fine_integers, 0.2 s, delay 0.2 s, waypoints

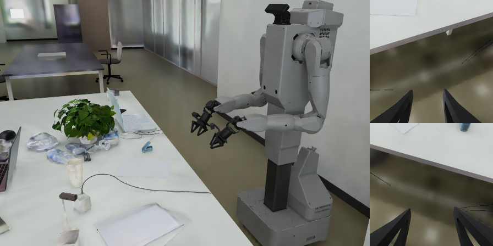R 551 -195 86, 67 20 -72, 29 -96 0, 61. L 536 20 81, 64 -30 -71, -42 -91 1, 41. Base. Camera 1362 1633 884, -35 -87 -34, -93 37 0
55112,-19533,8628,-27890,-4102,-11268,6077,53600,2015,8099,26968,-5883,11057,4089,0,0,0

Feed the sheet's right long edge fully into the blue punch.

55112,-19533,8628,-27940,-4094,-11121,6156,53600,2015,8099,26984,-5853,10940,4232,1371,-218,0
